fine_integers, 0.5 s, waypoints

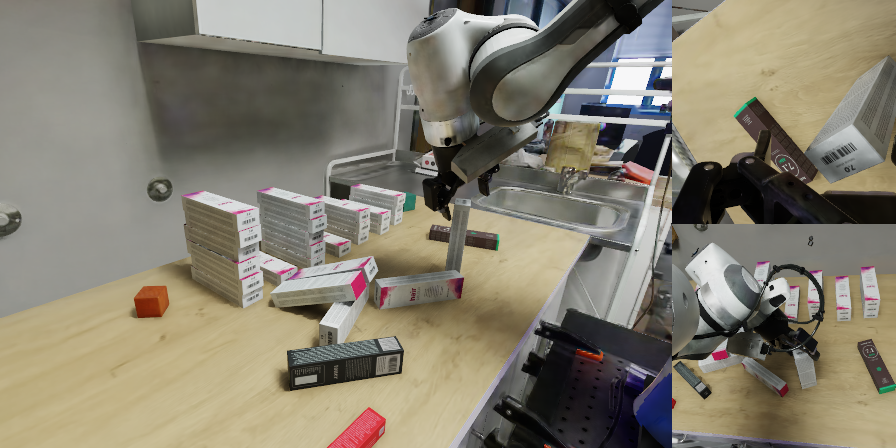R 387 -105 154, -6 -50 -87, 44 77 -47, 88. Camera 135 569 365, 62 -70 -35, -75 -66 2
38657,-10463,15362,6949,29008,-7951,8787

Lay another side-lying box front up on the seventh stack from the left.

39386,-9727,14068,-1813,37591,-5784,8840
